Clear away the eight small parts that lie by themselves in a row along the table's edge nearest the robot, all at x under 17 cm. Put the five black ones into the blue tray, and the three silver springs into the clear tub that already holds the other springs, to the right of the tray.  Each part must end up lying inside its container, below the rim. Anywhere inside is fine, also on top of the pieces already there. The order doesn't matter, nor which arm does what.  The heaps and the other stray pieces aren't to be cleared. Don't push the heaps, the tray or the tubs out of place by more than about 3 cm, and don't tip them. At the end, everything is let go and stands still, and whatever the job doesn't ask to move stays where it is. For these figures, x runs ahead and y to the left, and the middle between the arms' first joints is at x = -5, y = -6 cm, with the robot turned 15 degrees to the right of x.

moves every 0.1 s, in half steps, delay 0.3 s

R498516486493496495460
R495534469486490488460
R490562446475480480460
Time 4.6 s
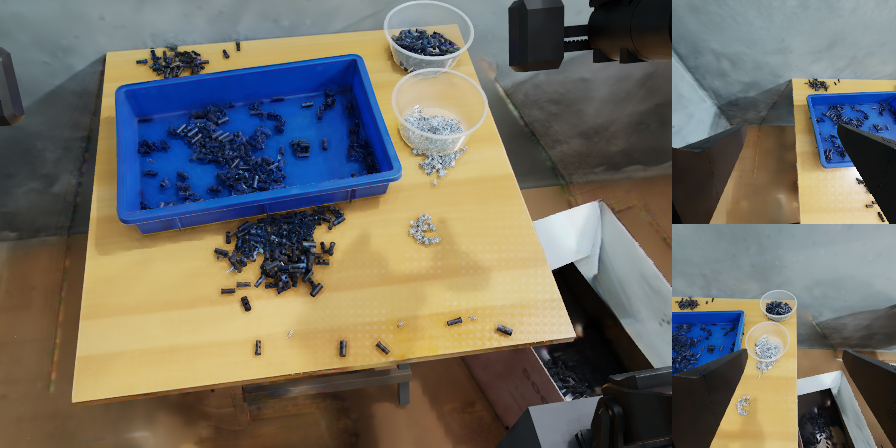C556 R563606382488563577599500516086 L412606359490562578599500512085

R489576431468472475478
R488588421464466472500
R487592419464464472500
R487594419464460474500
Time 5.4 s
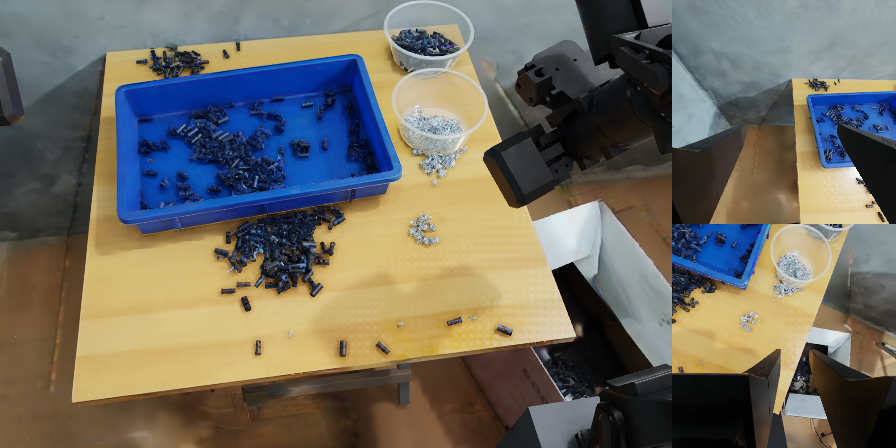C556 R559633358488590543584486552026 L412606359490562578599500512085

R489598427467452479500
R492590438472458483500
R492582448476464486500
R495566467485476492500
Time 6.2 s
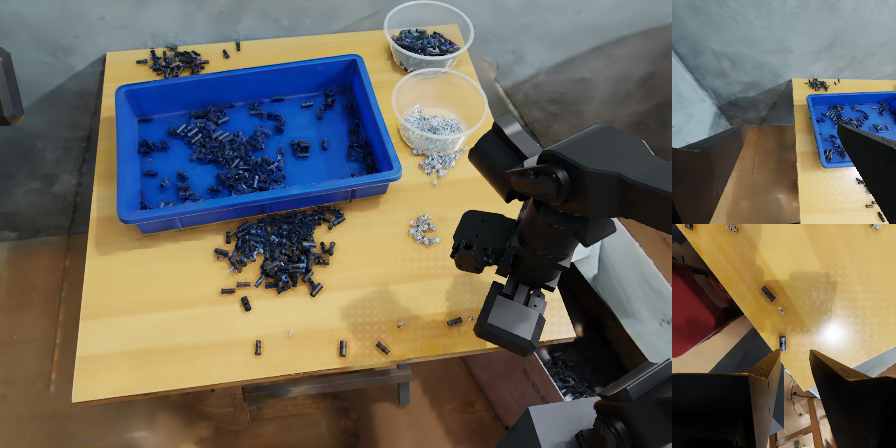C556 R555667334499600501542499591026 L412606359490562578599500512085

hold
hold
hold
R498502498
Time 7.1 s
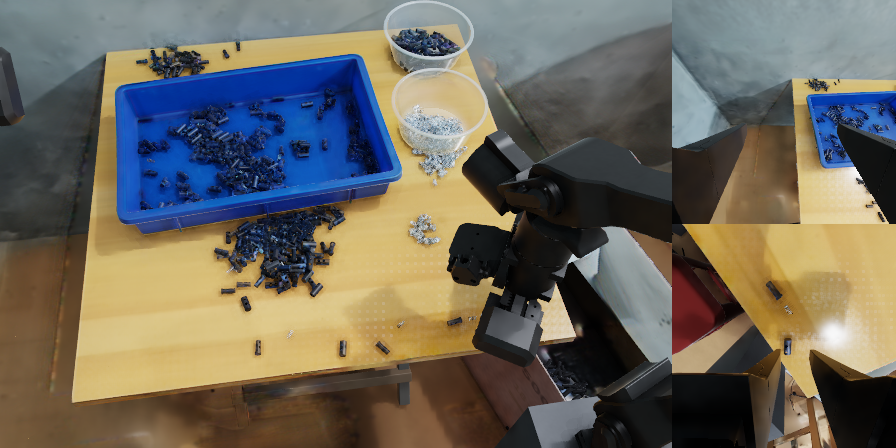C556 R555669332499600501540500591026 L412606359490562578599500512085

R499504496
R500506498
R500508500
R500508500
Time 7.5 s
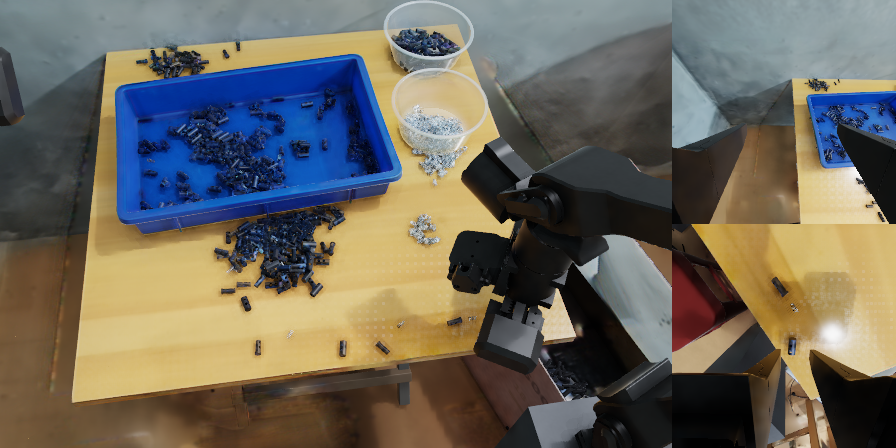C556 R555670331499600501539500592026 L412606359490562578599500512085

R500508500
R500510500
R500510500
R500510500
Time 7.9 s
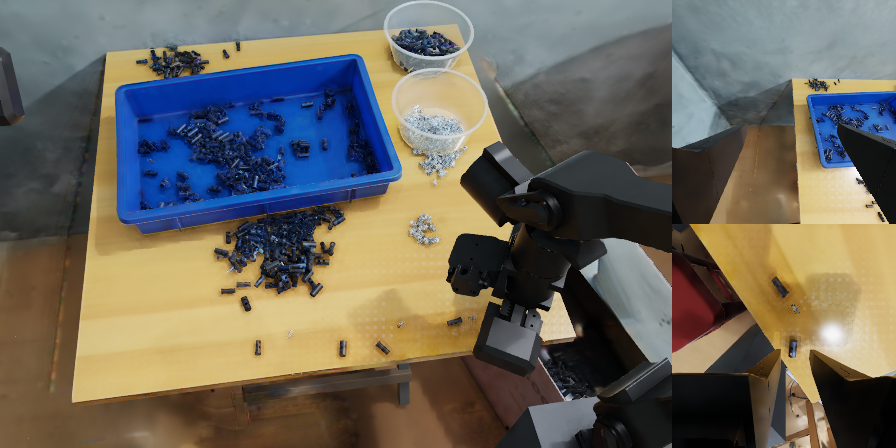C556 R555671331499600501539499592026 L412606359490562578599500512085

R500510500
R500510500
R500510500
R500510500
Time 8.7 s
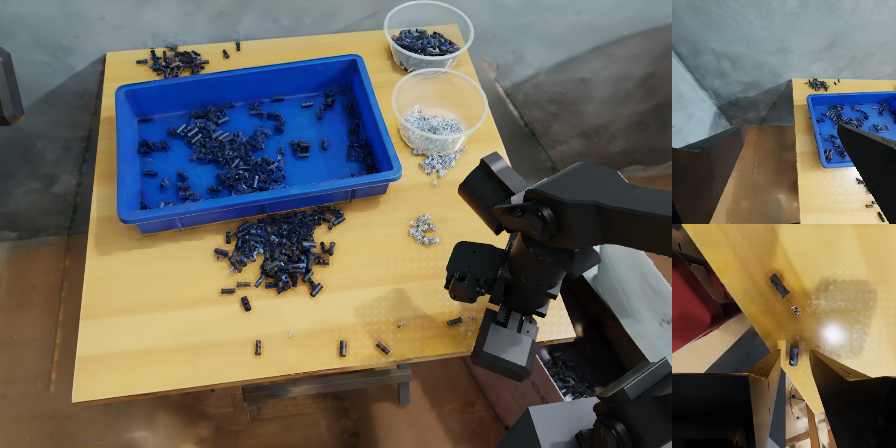C556 R555675331499600501539499592026 L412606359490562578599500512085

R500500500
R500500500
R500500502
R500498500
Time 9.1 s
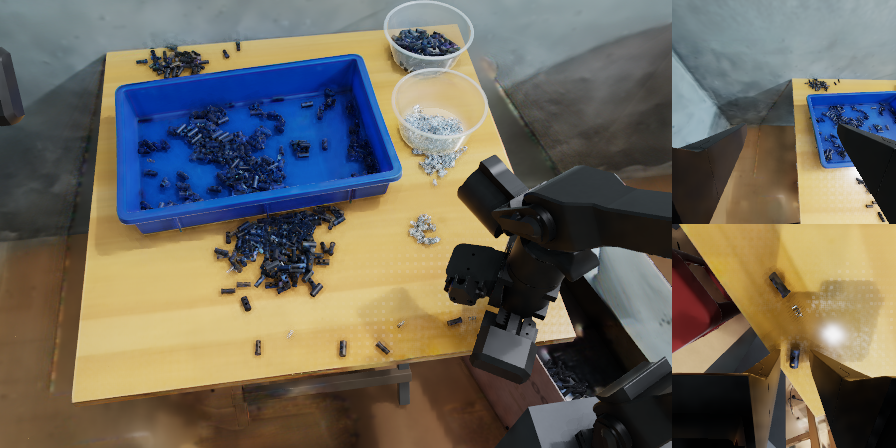C556 R555676331500600501539499592026 L412606359490562578599500512085

hold
R498498502502500500474
R500498502502500500474
R500498500500500500488
R500498498500500500495
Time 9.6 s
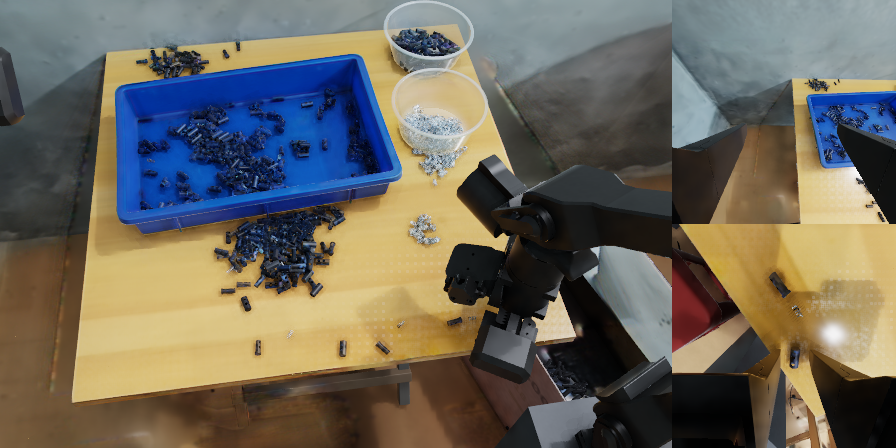C556 R555676331500600501539499592012 L412606359490562578599500512085

R500482502500500500495
R500466502500500500495
R493448507500504502495
R486436510502508502495
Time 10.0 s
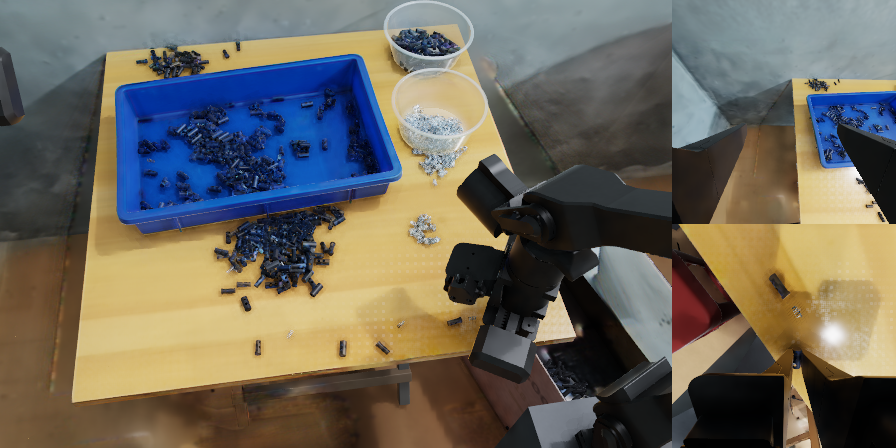C556 R554675331499600502539499592005 L412606359490562578599500512085

R491458509
R498486502
hold
hold
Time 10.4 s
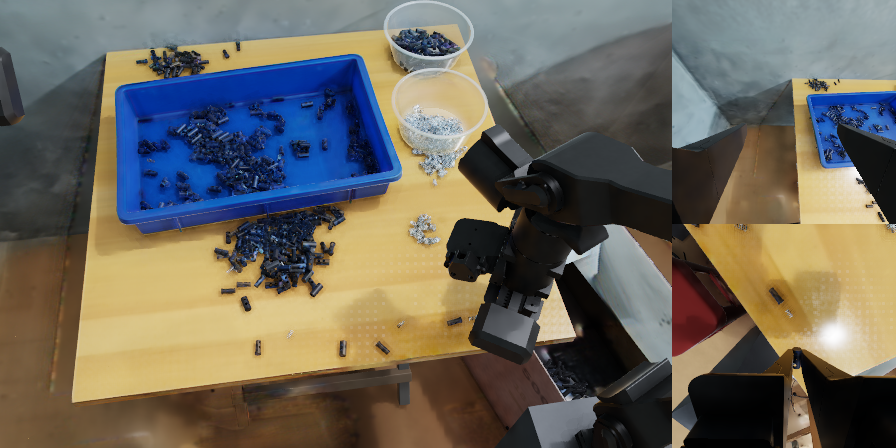C556 R553665333499600502543499590005 L412606359490562578599500512085

hold
R485486518500502500495
R467470539502506502495
R444458570505514505495
R429456588507520505495
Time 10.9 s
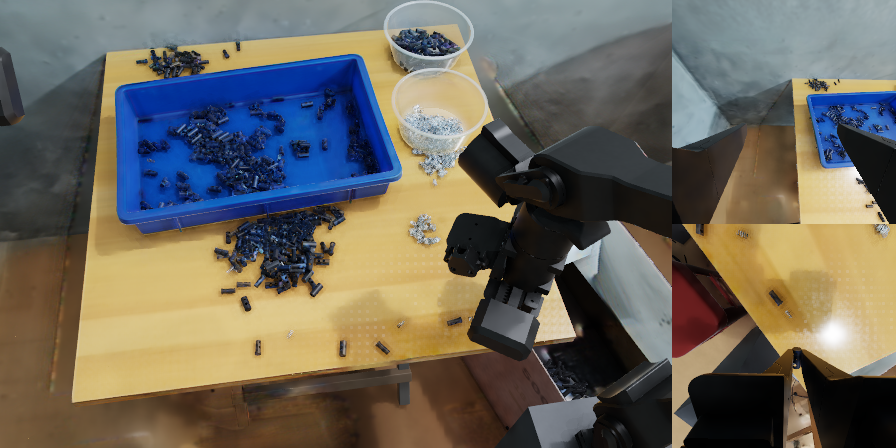C556 R552664334499600502542499591005 L412606359490562578599500512085

R420458599509522507495
R419464601509522507495
R417472602507524509495
R417476602507524509495
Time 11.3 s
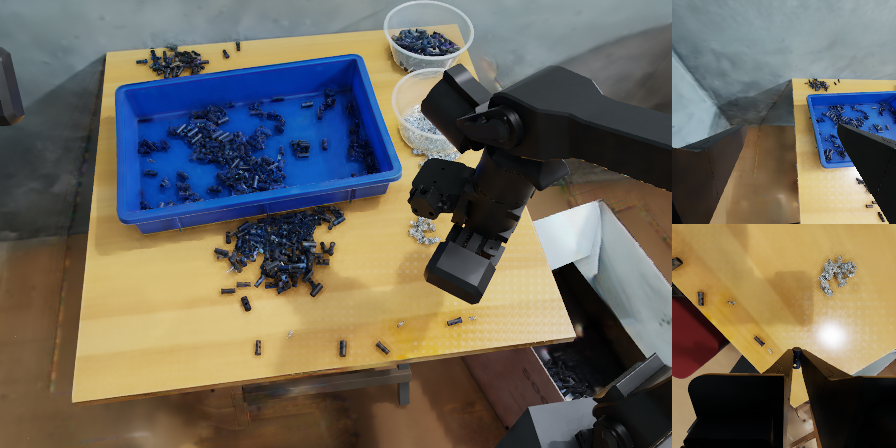C556 R539656350496600507553497585005 L412606359490562578599500512085

R417486602507526509495
R417492604507526509495
R419514603505526509495
R419532601504524511495
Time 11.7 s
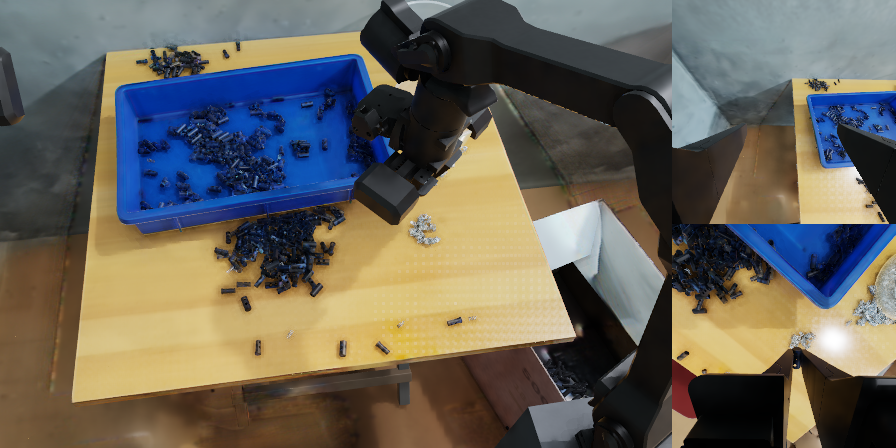C556 R525652368492599512565496576005 L412606359490562578599500512085

R437558579503520509495
R452574557503514507495
R475570528502508502495
R488558512
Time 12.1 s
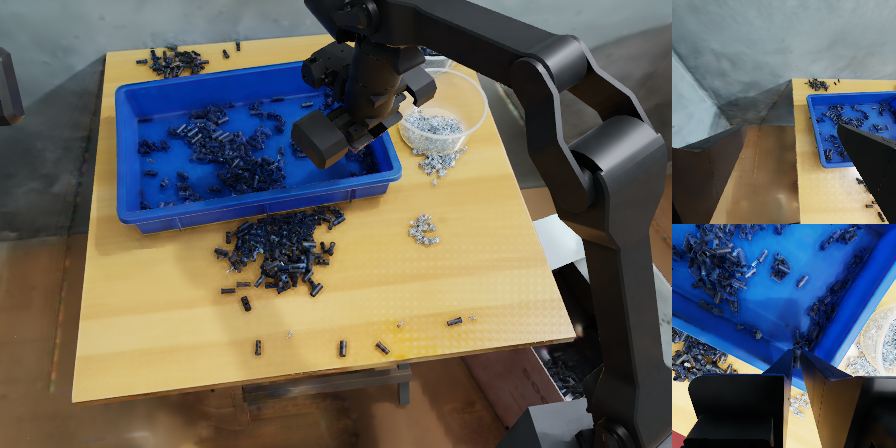C556 R508658390489598518578498562005 L412606359490562578599500512085

R497530504
R500510500
hold
hold
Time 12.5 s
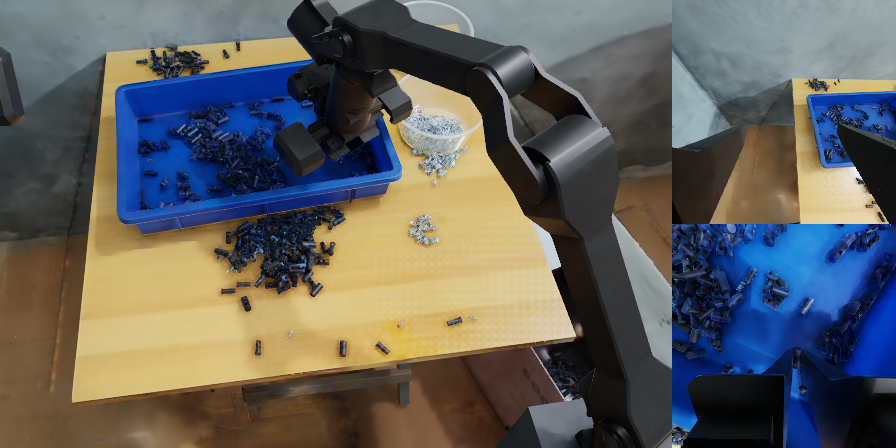C556 R504670394488598518580499560005 L412606359490562578599500512085

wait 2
R500496500500500502515
R500492500500500502515
R503466494500498500513
R506438491500494498500
R526420462501476494500
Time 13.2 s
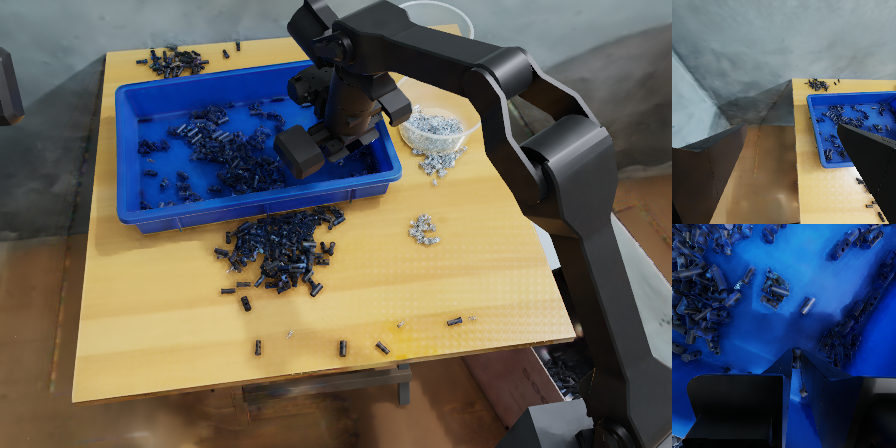C556 R504670394488598518580499560023 L412606359490562578599500512085

R545416436500460490500
R563446411498446486500
R571470400498440486500
R573496394496436485500
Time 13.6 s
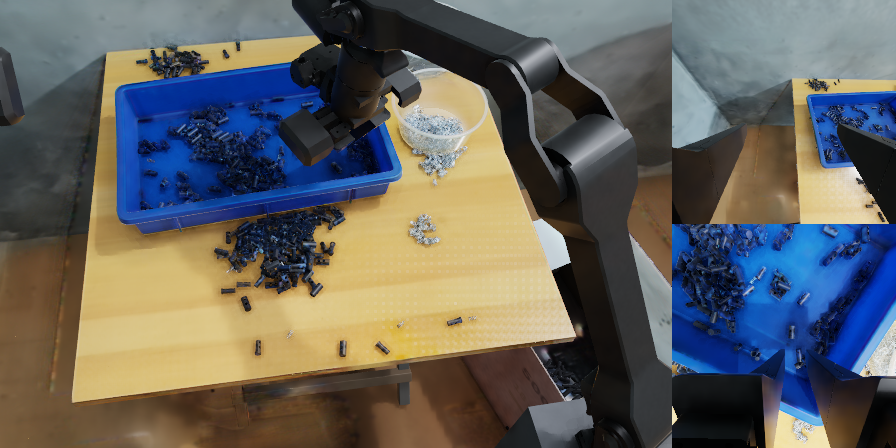C556 R509655387489598517571496570018 L412606359490562578599500512085

R573506394496436485500
R573520394496436487500
R573530396496436489500
R573542398494438489500
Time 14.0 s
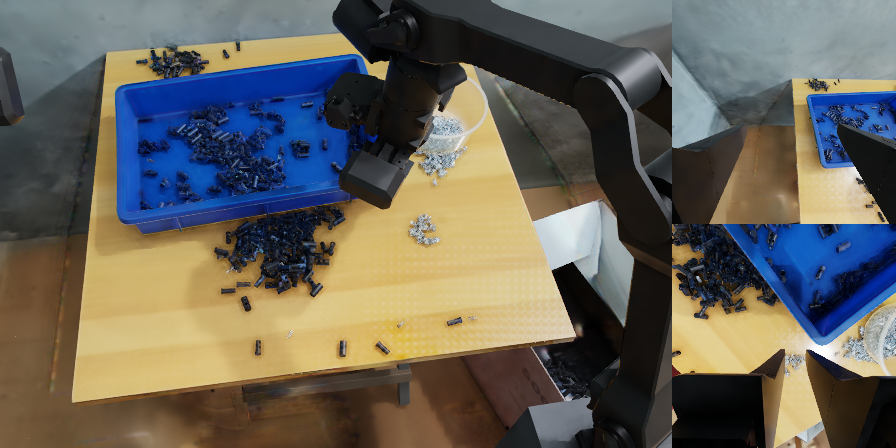C556 R522651369492599511540493591018 L412606359490562578599500512085

R570548402493438491500
R560556412493446493500
R552560425495452493500
R534556453497470495500
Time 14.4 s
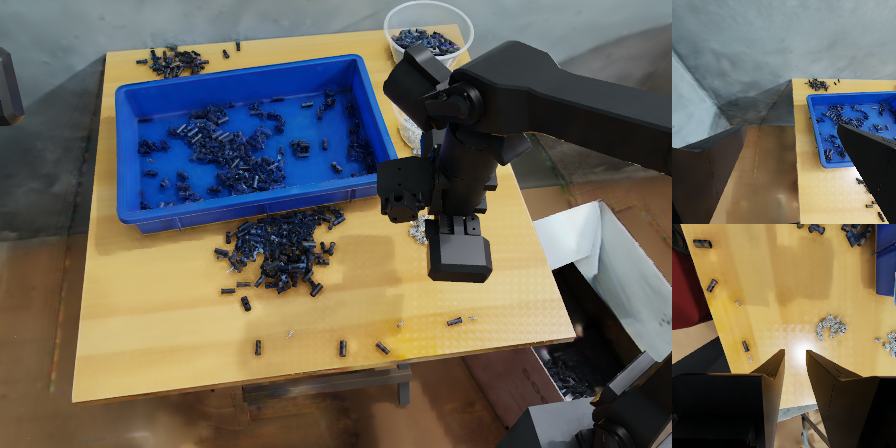C556 R536657349495600505497495600018 L412606359490562578599500512085

R519550471498482498500
R506526489500492500500
R503508496
hold
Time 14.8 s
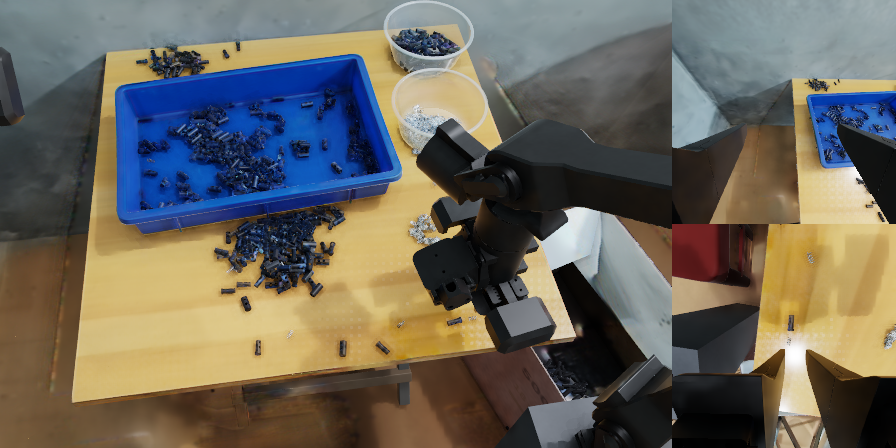C556 R545669336498600500469499595018 L412606359490562578599500512085

hold
hold
hold
R498514502500510500500
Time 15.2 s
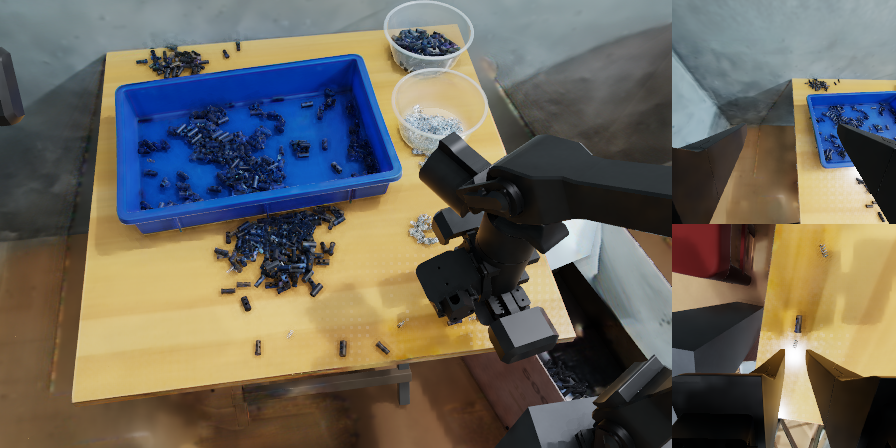C556 R546670335498600500467499594018 L412606359490562578599500512085

R496526501500520500500
R498530500500518500500
R498524500500512500500
R500516500
R500512500
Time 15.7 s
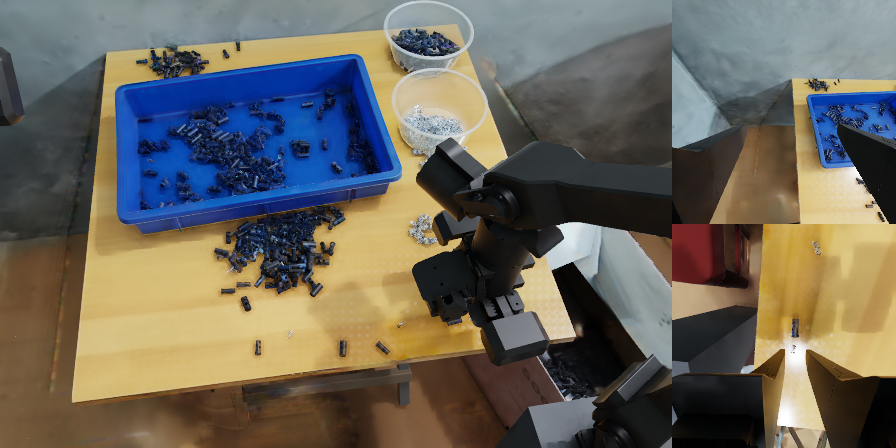C556 R545673335498600501475499597018 L412606359490562578599500512085

R500506500498500500481
R500502500498500500481
R500500500500500500495
hold
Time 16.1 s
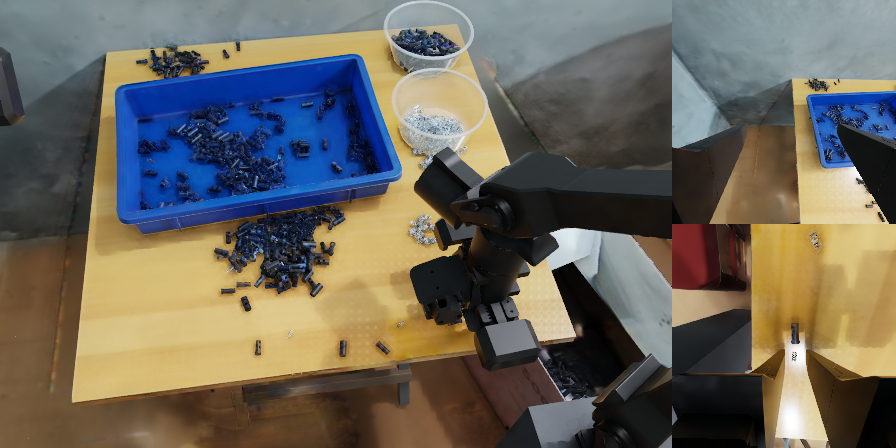C556 R545676335498600501478499598012 L412606359490562578599500512085

R500484500
R502466500
R500446510500512500499
R499438516500522500499
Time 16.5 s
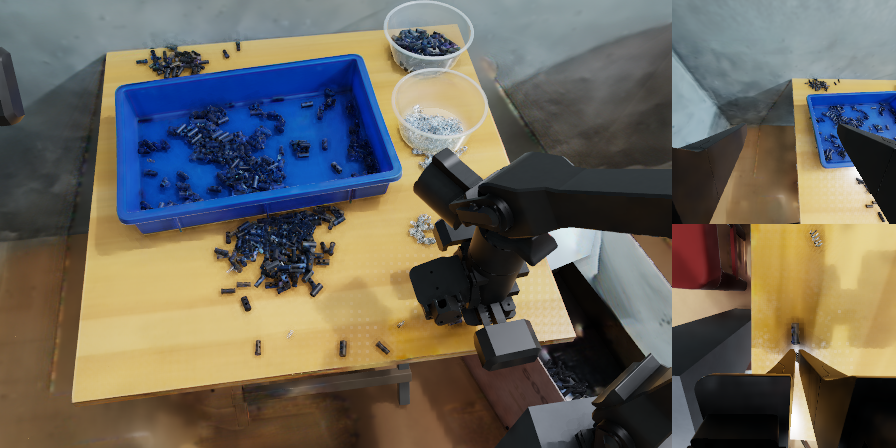C556 R545675336498600501478499598002 L412606359490562578599500512085

R498458514502518502499
R499486504500506500499
hold
hold
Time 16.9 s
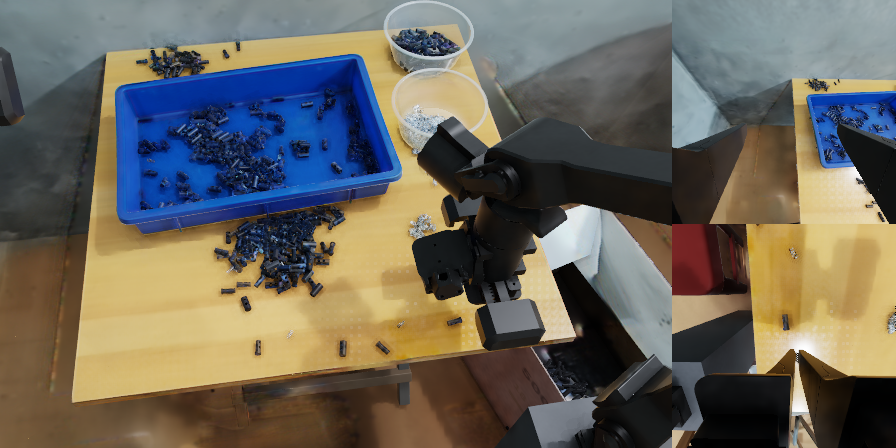C556 R545665338498600501488499599002 L412606359490562578599500512085

hold
hold
R499484530504516503499
R496470562505532505499
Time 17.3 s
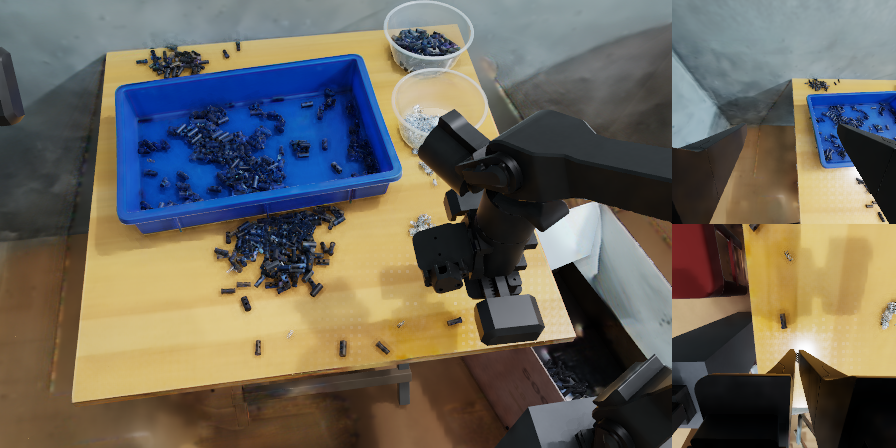C556 R545665338498600500488499599002 L412606359490562578599500512085

R494460604509550507499
R492460628509558507499
R492464642511560510499
R492468642511558510499
R494476643511554510499
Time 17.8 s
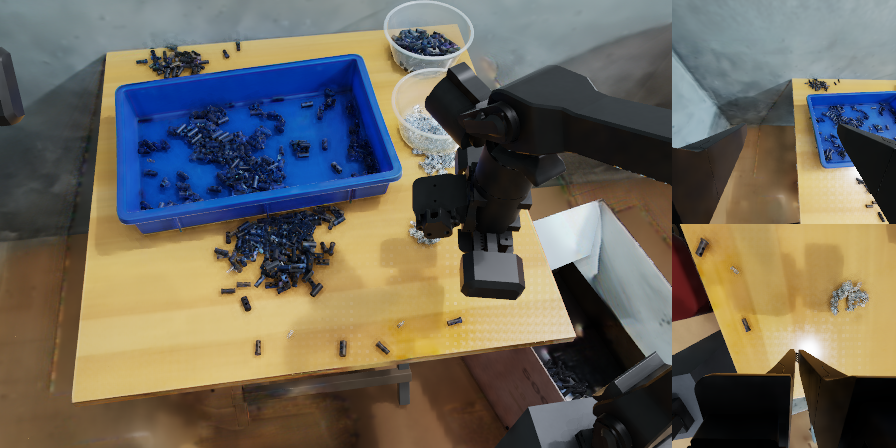C556 R544658356496600507518494598002 L412606359490562578599500512085

R491482644511554510499
R491494646510552512499
R493504647510548512499
R494530629508542511499
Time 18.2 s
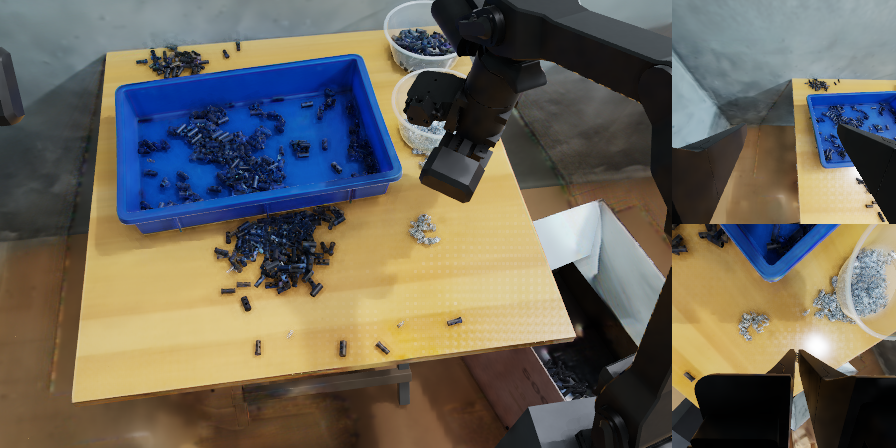C556 R543654384494599516554490584002 L412606359490562578599500512085

R493550610509536509499
R496560566505522507499
R497556534502510502499
R498534510
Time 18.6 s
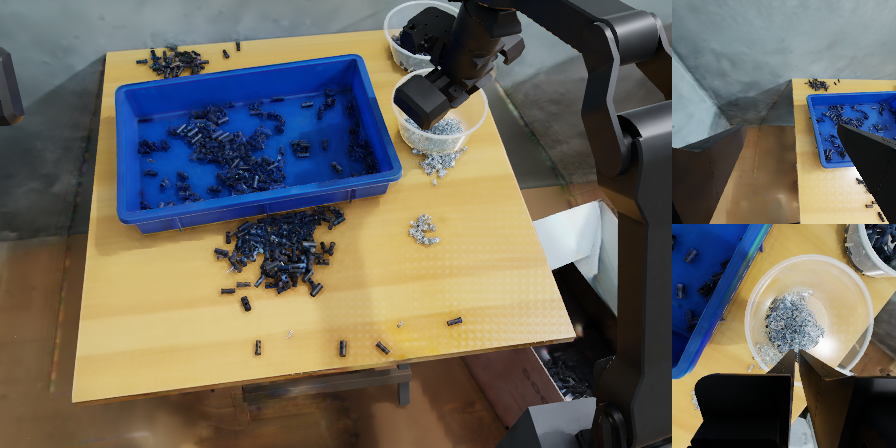C556 R541660410493597524577490563002 L412606359490562578599500512085

R500512502
hold
hold
hold
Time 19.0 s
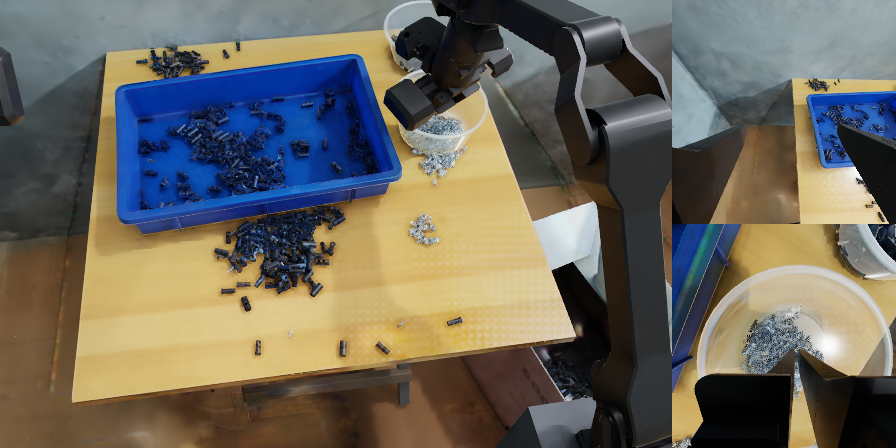C556 R541667414493597524580491560002 L412606359490562578599500512085

hold
R502496500502500500521
R500492500502500500521
R500466486498496500517
R500442476498490498500
R498436435497476493500
R498450396493462491500
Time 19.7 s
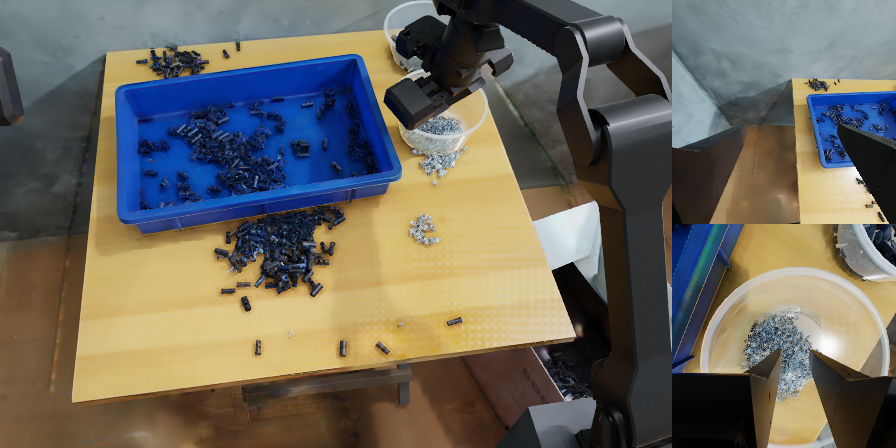C556 R541665414493597525580491560023 L412606359490562578599500512085

R500474370490454488500
R499490366492452489500
R499506366492448489500
R499514366491446491500
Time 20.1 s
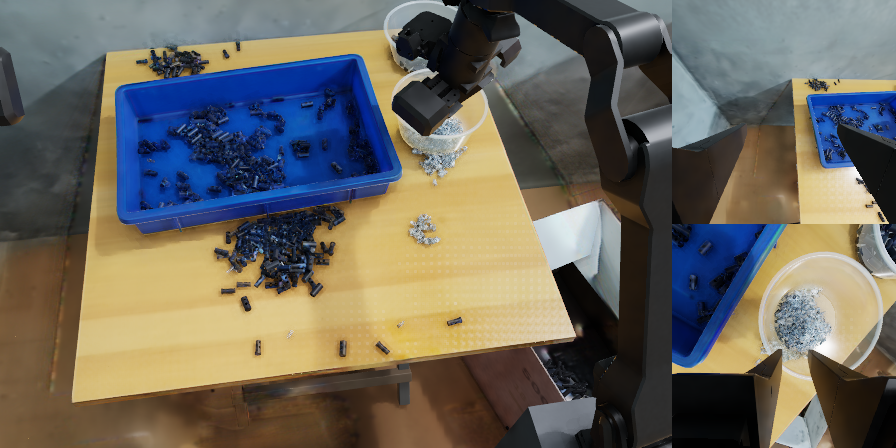C556 R541654396493598519563490577023 L412606359490562578599500512085

R499522368489444490500
R499526368491444491500
R498532370491440491500
R500538372491436491500
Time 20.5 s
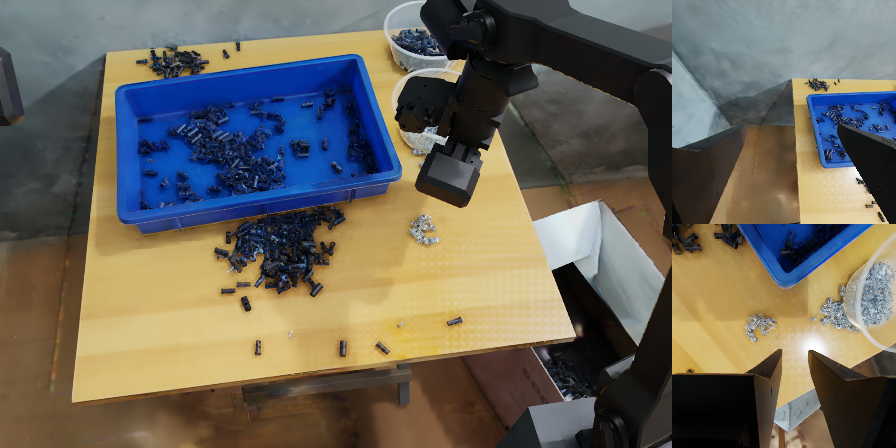C556 R541655373494599512535491593023 L412606359490562578599500512085

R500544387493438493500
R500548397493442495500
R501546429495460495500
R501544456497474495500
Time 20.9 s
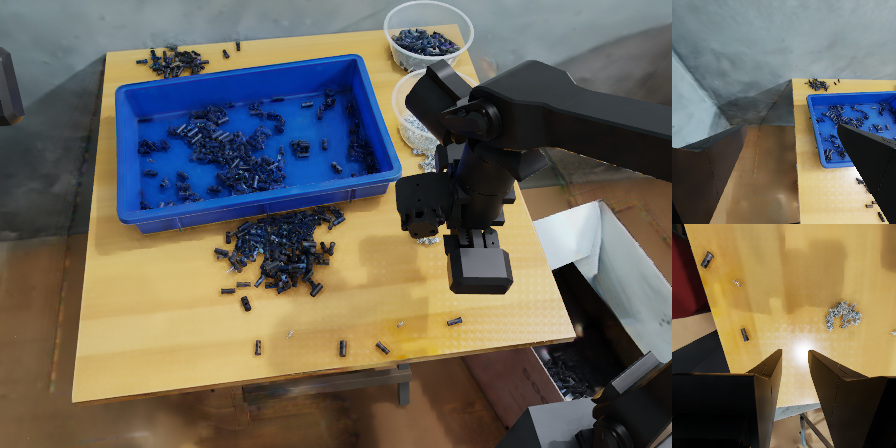C556 R540661347496600504493496600023 L412606359490562578599500512085

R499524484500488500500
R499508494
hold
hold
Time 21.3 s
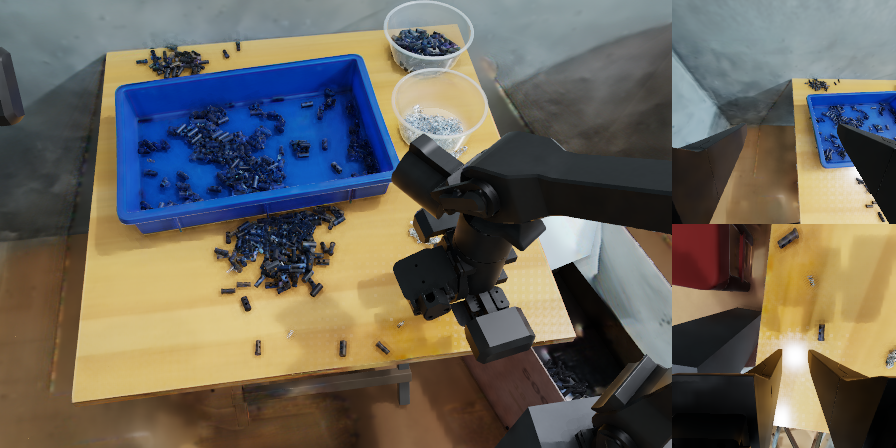C556 R540670334498600500467500595023 L412606359490562578599500512085

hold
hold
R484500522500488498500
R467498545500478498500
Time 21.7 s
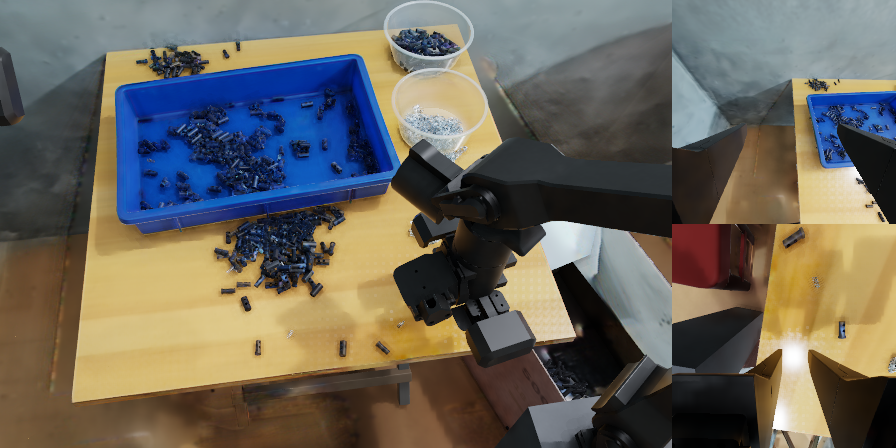C556 R540670334498600500467499594023 L412606359490562578599500512085

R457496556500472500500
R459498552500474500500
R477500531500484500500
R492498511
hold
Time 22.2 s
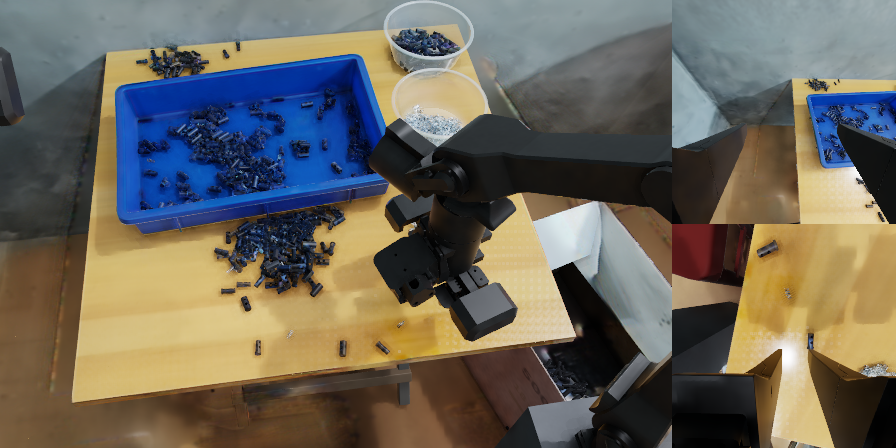C556 R533670343498600500452500588023 L412606359490562578599500512085

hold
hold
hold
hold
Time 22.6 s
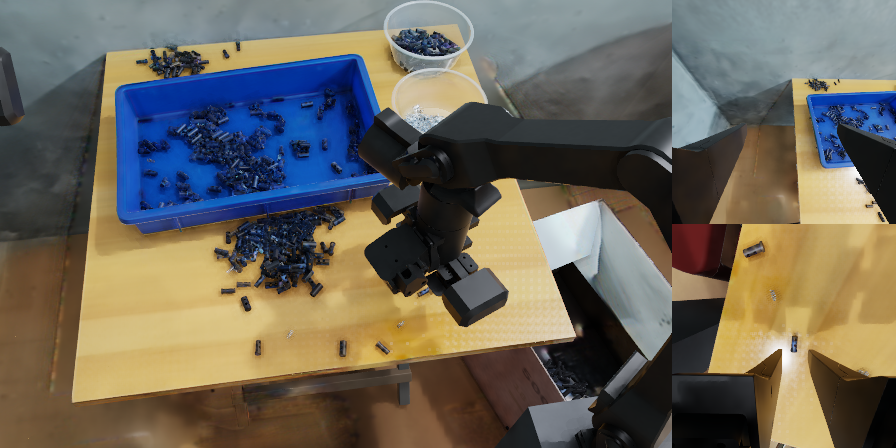C556 R532670345498600500450500586023 L412606359490562578599500512085

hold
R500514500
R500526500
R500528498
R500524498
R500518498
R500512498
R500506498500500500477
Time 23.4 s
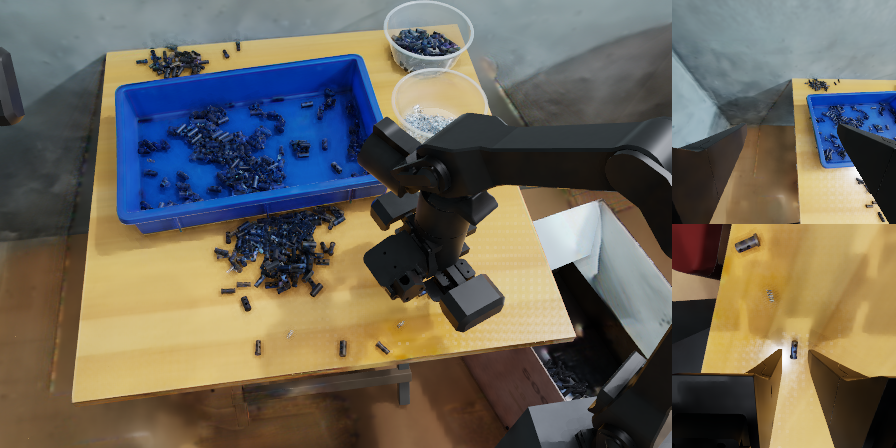C556 R532674345498600500450499586023 L412606359490562578599500512085

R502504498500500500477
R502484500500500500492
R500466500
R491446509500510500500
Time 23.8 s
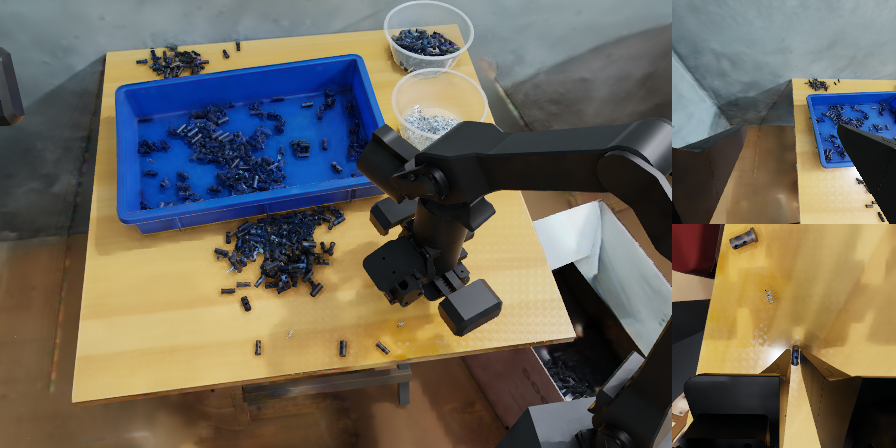C556 R532676345498600500450499586006 L412606359490562578599500512085

R488438510500522500500
R491458509500516500496
R498488502
hold
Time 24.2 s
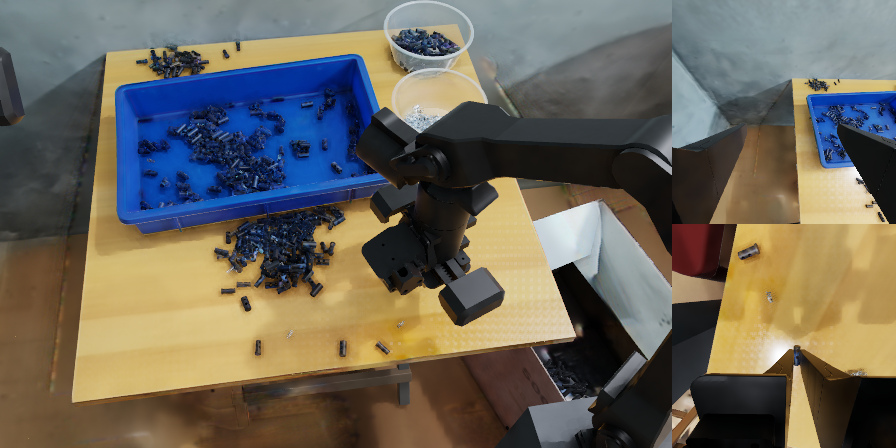C556 R530666346498600500456499590004 L412606359490562578599500512085

hold
hold
R491486519502514502496
R478470537503530505496
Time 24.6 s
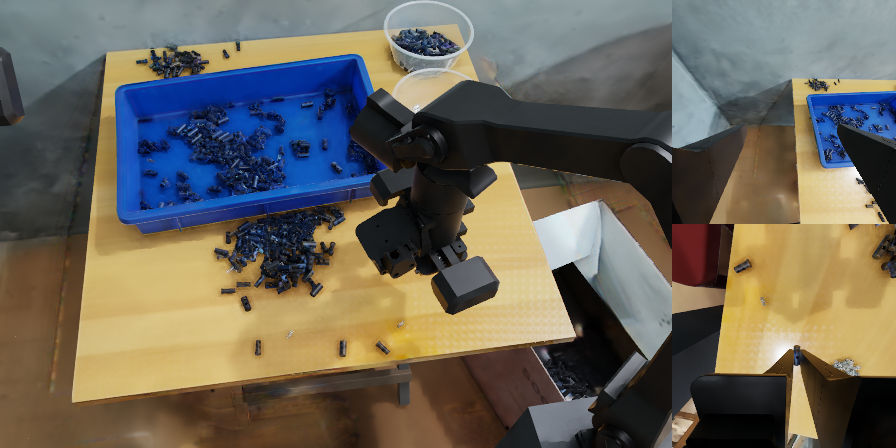C556 R530665346498600500458499591004 L412606359490562578599500512085

R459458566507554507496
R446456587508570511496
R440460598508578513496
R438466599508580515496
R435478603505582517496
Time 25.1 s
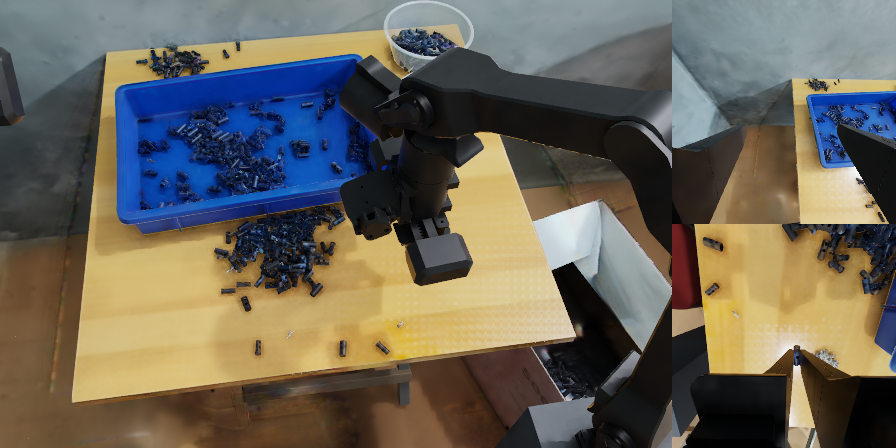C556 R524659355495600504482495598004 L412606359490562578599500512085

R435488605505582519496
R437510603503578521496
R440530598503576521496
R454556572501554516496
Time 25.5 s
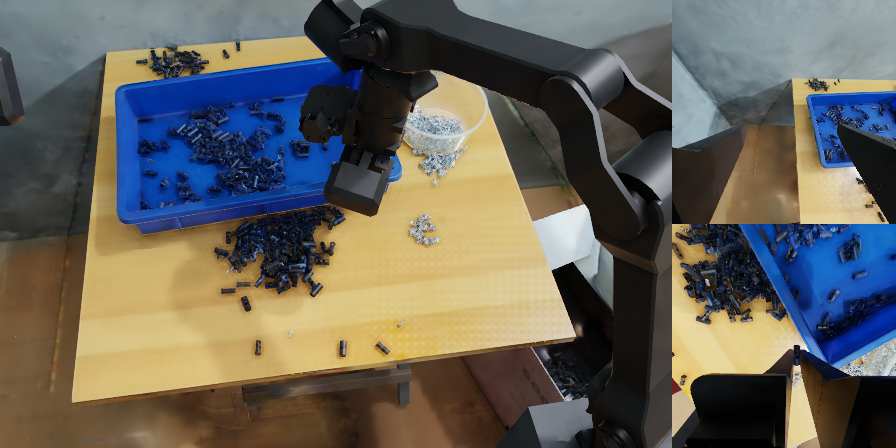C556 R512654375490599513538492592004 L412606359490562578599500512085

R470570550500536512496
R484566524499516506496
R493554509500508502496
R498526502
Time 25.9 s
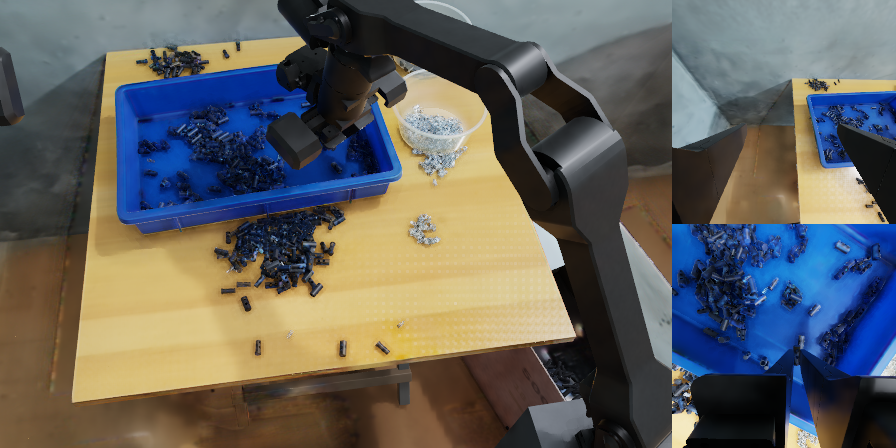C556 R501664393485597521576498565004 L412606359490562578599500512085

R500510500
hold
hold
hold
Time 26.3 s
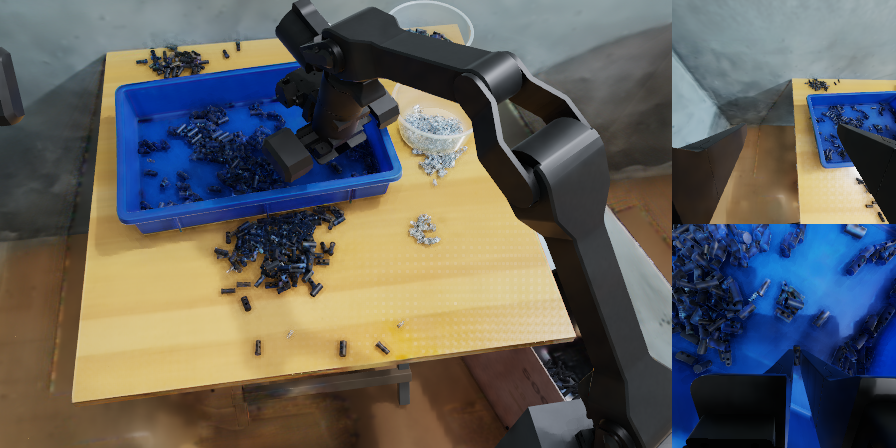C556 R500671394485597521579499561004 L412606359490562578599500512085

hold
R498494500500498500516
R500492500500500500516
R503468494500496498514
R504448490500494498500
R514428462501472492500
R524424435502452488500
